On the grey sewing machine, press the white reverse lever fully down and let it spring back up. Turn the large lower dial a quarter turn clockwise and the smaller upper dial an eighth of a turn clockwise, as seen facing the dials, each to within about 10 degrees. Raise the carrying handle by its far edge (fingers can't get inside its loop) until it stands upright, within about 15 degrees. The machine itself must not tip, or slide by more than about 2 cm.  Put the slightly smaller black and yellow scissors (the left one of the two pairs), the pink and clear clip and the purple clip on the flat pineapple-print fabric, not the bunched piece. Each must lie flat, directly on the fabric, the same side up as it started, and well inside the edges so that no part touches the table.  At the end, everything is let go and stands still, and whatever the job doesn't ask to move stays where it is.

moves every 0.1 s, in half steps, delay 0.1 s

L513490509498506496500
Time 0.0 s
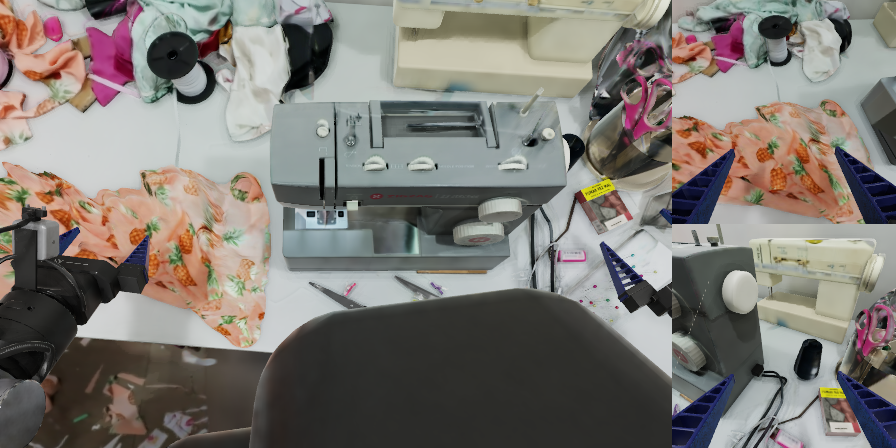C575 R605666293455526586589500546104e611616177 L419671290512559580599497488104e415642173

L529480518494510494500
L551460538491518489500
L574446552489528485500
L584436558491534485500
L588434561493536483500
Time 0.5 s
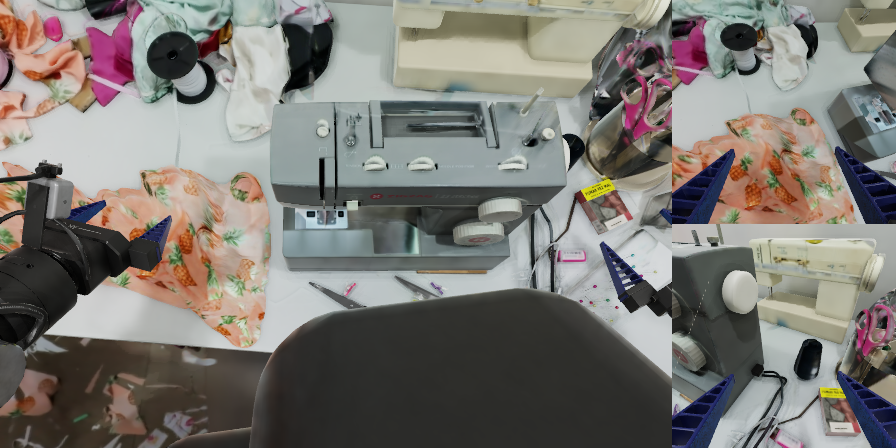C575 R605666293455526586589500546104e611616177 L430663296528563573596487475104e405640186

L588434559495536484500
L588436557495538484500
L590438553497540486500
L592440551499540488500
L601442548499540488500
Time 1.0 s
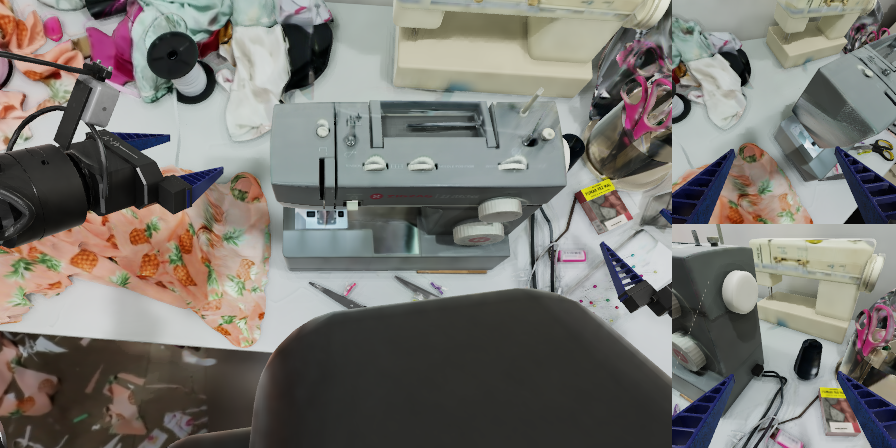C575 R605666293455526586589500546104e611616177 L457645312562559552576471442104e398632223

L607444544499542488500
L612450536499542490500
L616456533499540492500
L621466523496538496500
L623474515492534499500
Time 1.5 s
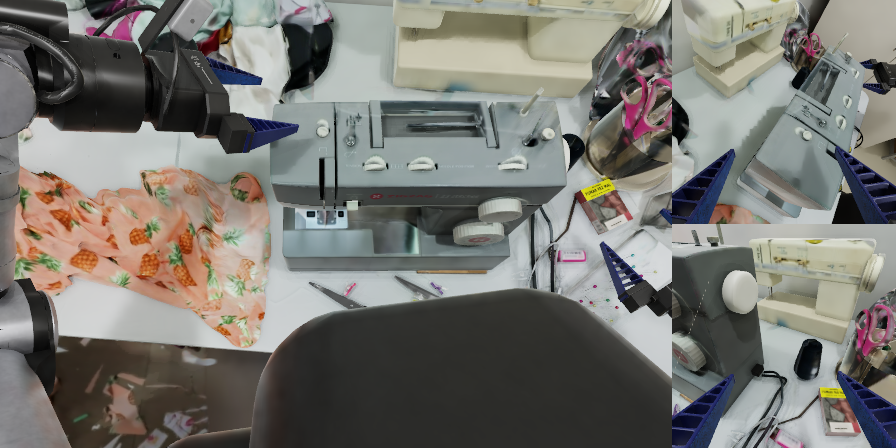C575 R605666293455526586589500546104e611616177 L486632322582552523546464419104e412625253

L626482507490532501500
L626490503490530503500
L610496500490524505500
L594500497489518507500
L564502499492512505500
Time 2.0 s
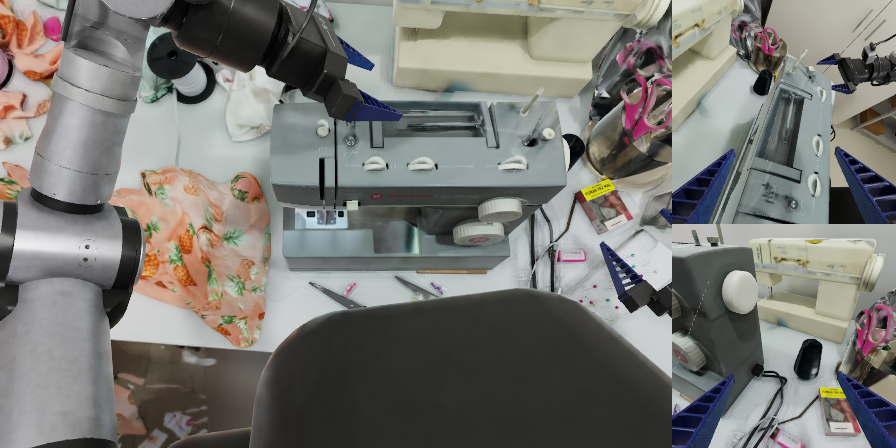C575 R605666293455526586589500546104e611616177 L518629323584555496524458413104e436614272

L540502499494508504500
L516504501
L506502498
hold
hold
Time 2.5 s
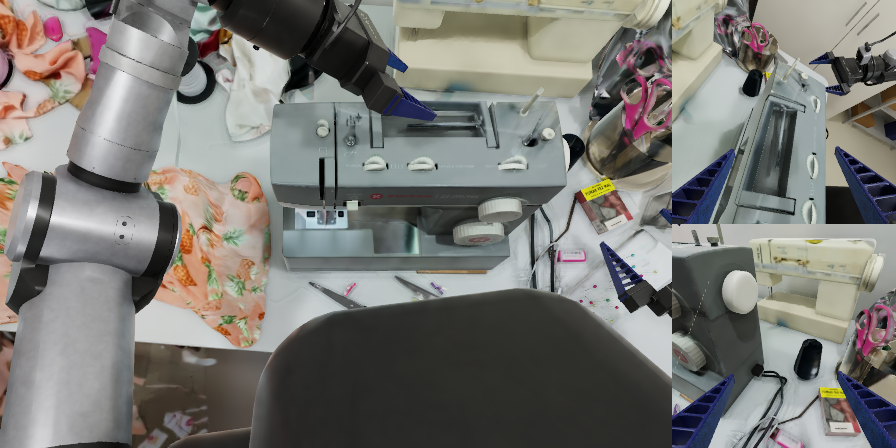C575 R605666293455526586589500546104e611616177 L525629323582556490520455413104e445609275

L498516496
L499530492
L499546486
L501552482
L502538478
L502518476
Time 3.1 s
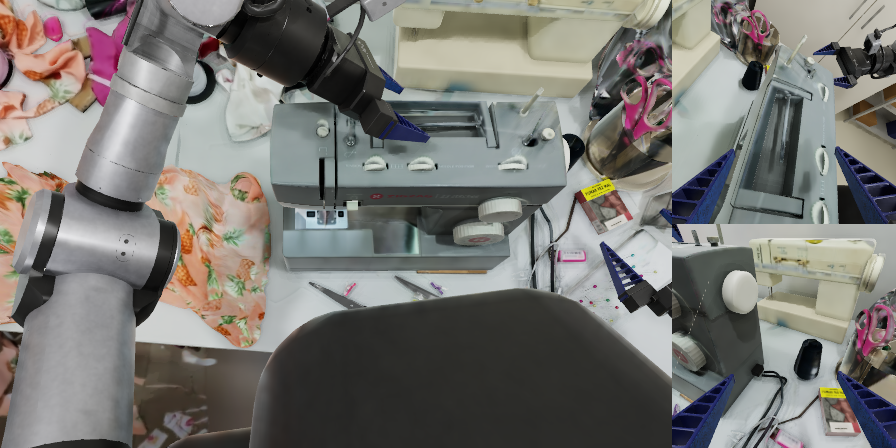C575 R605666293455526586589500546104e611616177 L525638319582557490521455413104e443616273

L501506480
L499504484
L501494492e486496499
L500486494e490488503
L498480494
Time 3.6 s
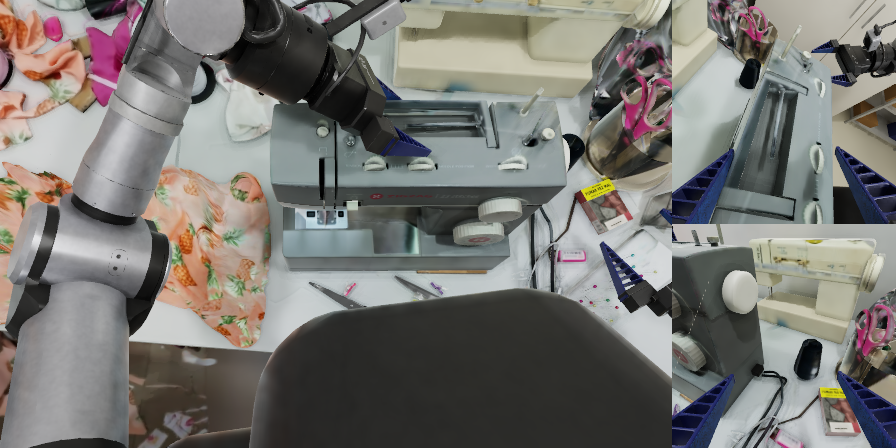C575 R605666293455526586589500546104e611616177 L525639316582556491521455413104e440619271

L501476492
L501470488
L499468484
L500468478
L500470474
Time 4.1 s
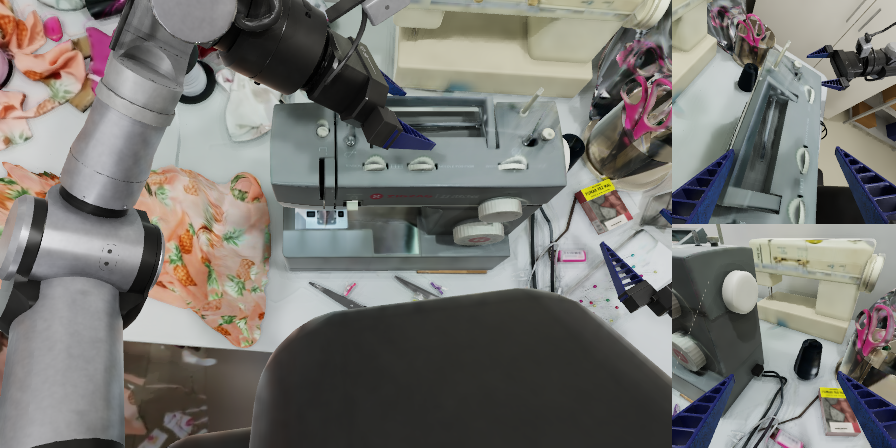C575 R605666293455526586589500546104e611616177 L525632315582556492522456413104e439616272

L500474470
L501476466
L501482462
L501488460
L501494460
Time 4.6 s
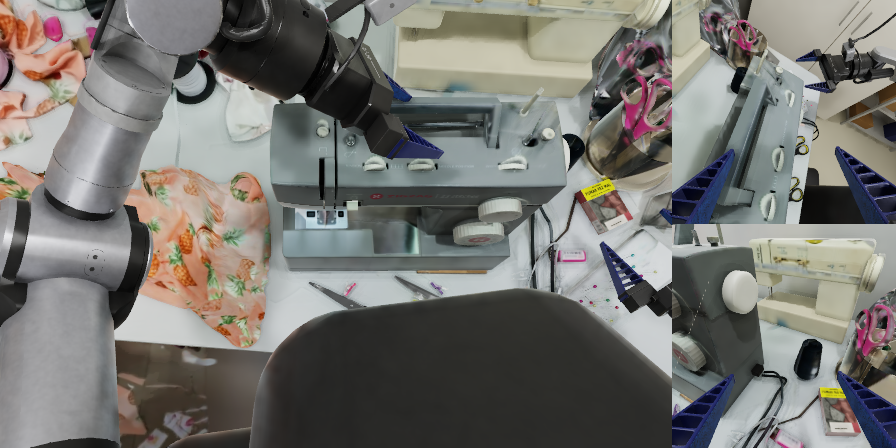C575 R605666293455526586589500546104e611616177 L525625309582556492521456413104e436616271

L499500458
L499506458
L499512460
L498508468
L498502476
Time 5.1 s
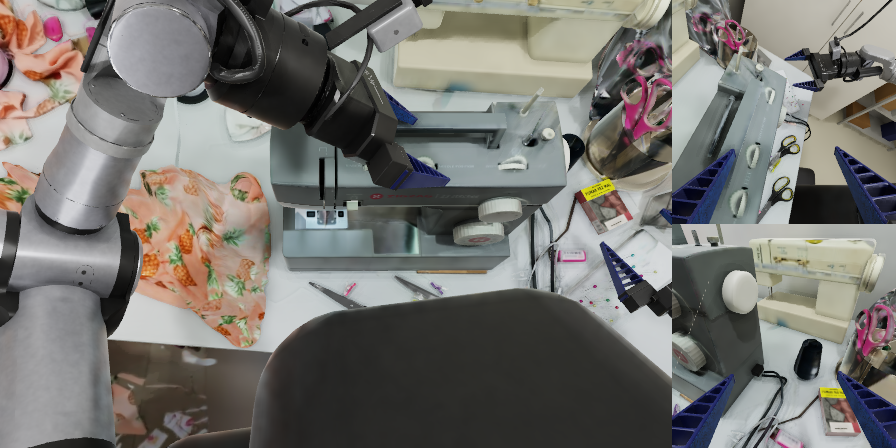C575 R605666293455526586589500546104e611616177 L526622300583555492520456413103e433618270

L496490476
L498476476
L501480488
L500492496e492490501
Le492492499
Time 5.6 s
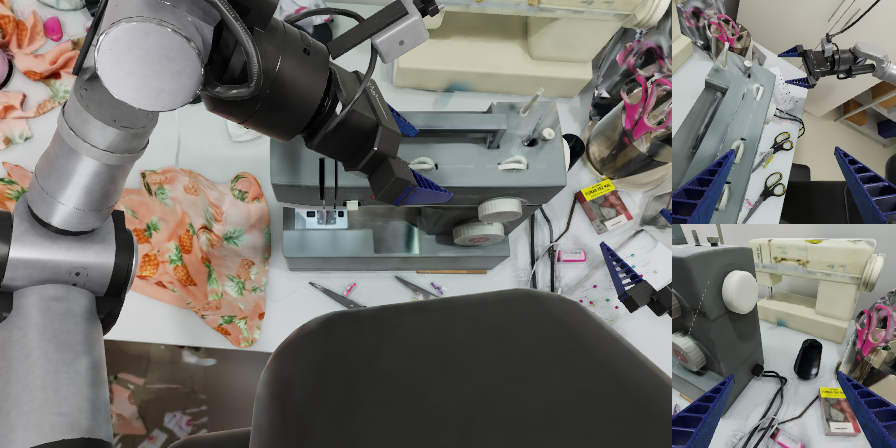C575 R605666293455526586589500546104e611616177 L526620296582556490521455413103e432617270

hold
hold
hold
L494502496506496506463
L489506491509492515463
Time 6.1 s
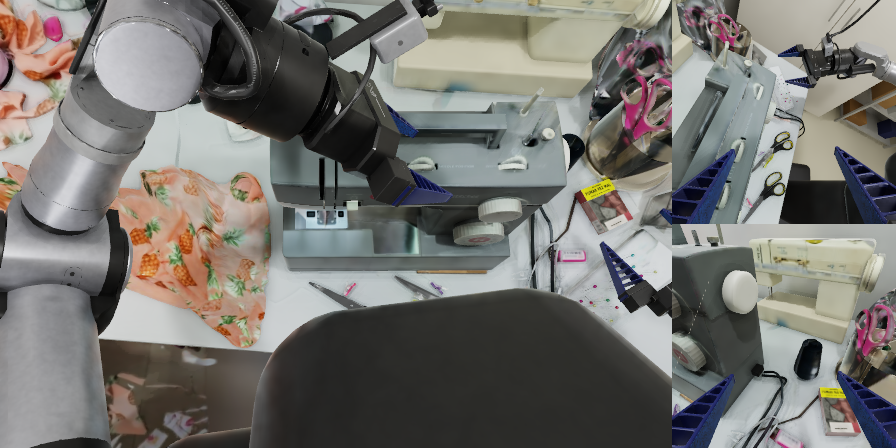C575 R605666293455526586589500546104e611616177 L525620296581557491522456413096e431615269

L473514482514484525460
L460522473520476532462
L454536472518472527460
L454548474514470523460
L453574488518464523472
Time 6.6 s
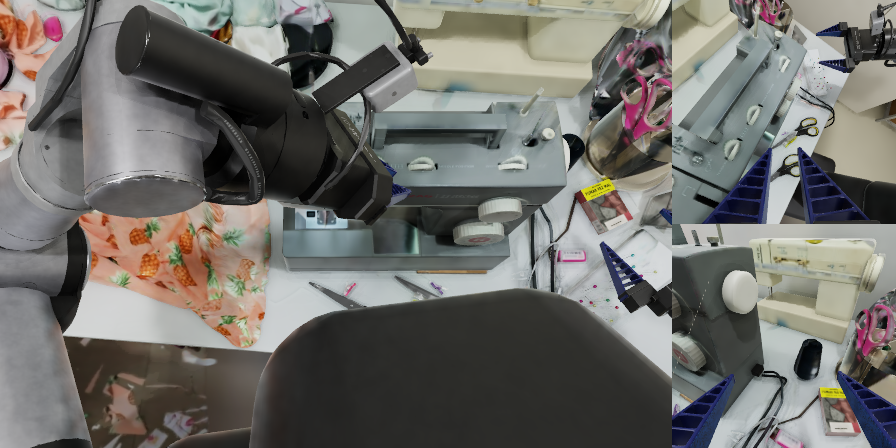C575 R605666293455526586589500546104e611616177 L517625291566573516548474416019e423611268

L454590499524458524490
L464586495520466522500
L476572496519476517500
L486552499513482513500e504488506
L490538495505490508500e501478508
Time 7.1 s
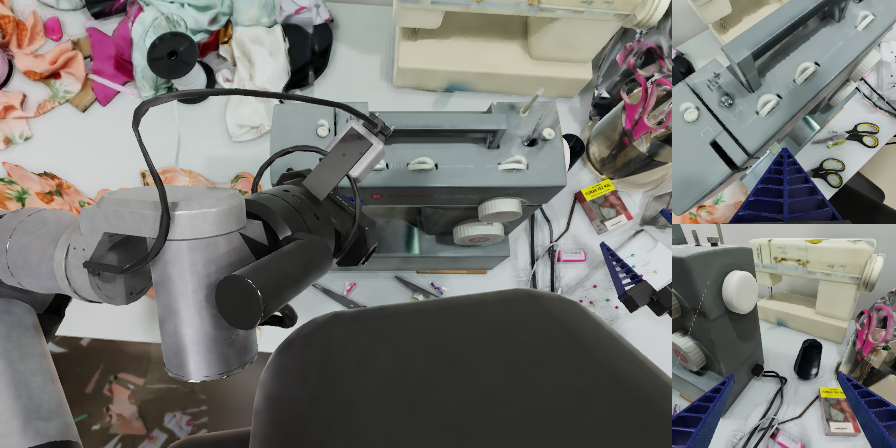C575 R605666293455526586589500546104e611616177 L507644292543577548576499435000e420613265

L494514502506496504500
L498506498
hold
hold
hold
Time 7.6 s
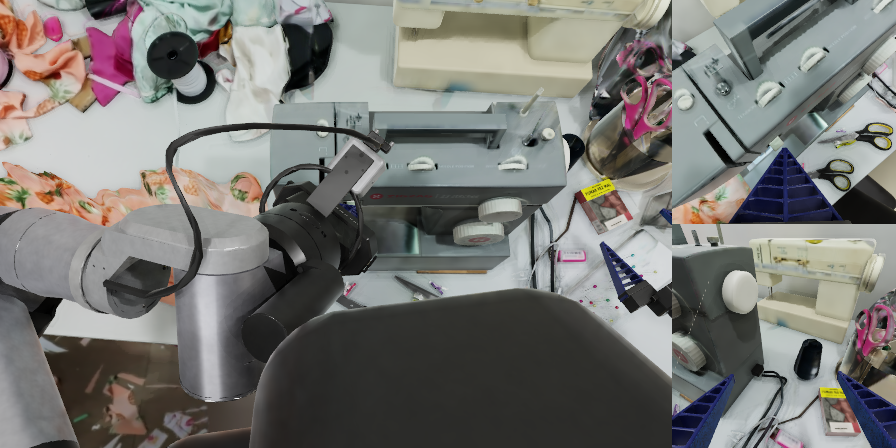C575 R605666293455526586589500546104e611616177 L506647292539576551578503437000e420611266

L497514508
L497526516
L495536512
L496536506
L498532502e492504493
L498528502e494502496
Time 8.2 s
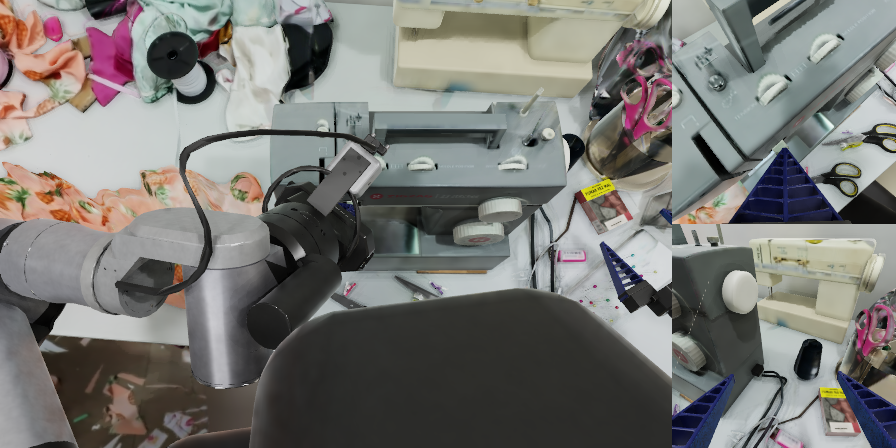C575 R605666293455526586589500546104e611616177 L506654294539576552577503437000e418614264

L498522502
L498518502
L498514500
L498514500
L498510500
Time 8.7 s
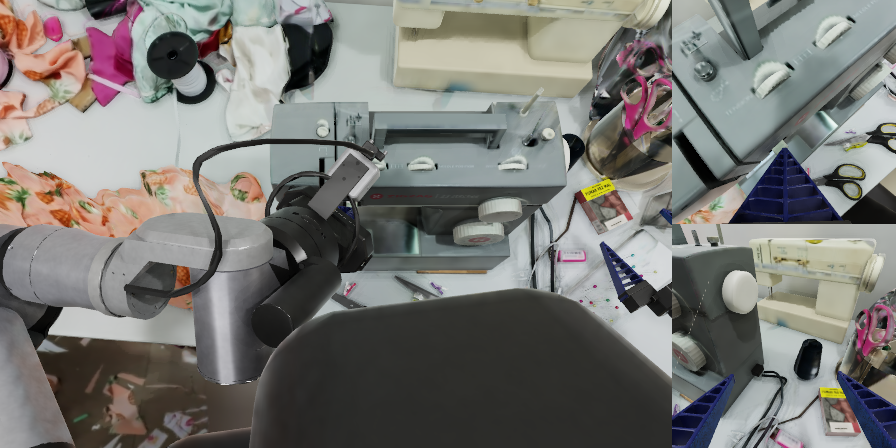C575 R605666293455526586589500546104e611616177 L506658295539576552578503437000e417615263

L498510500
L496510498
L496510498
L496510500
L496510500
L496510498
L496510498
L496510500
L496510500
L496510498
L494510498
L494510500
L496494496
L494476494
L499474488498504506500
